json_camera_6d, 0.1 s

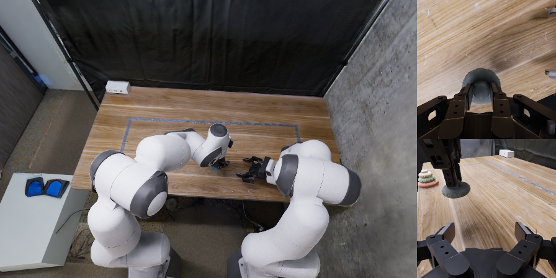R 168 145 1240, -83 -16 53, 45 -75 48, 85. L 38 130 1204, -1 50 86, 88 41 -23, 25. Camera 1215, 2 -52 -86
{"right": {"position": [0.168, 0.145, 1.240], "rotation": [-0.321, -0.639, -0.699, 0.451, -0.752, 0.481], "gripper": 0.085}, "left": {"position": [0.038, 0.130, 1.204], "rotation": [0.473, -0.760, 0.446, 0.881, 0.411, -0.233], "gripper": 0.025}}

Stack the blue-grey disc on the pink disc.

{"right": {"position": [0.114, 0.156, 1.217], "rotation": [-0.344, -0.639, -0.688, 0.456, -0.754, 0.473], "gripper": 0.085}, "left": {"position": [0.040, 0.130, 1.210], "rotation": [0.458, -0.755, 0.469, 0.889, 0.403, -0.218], "gripper": 0.000}}
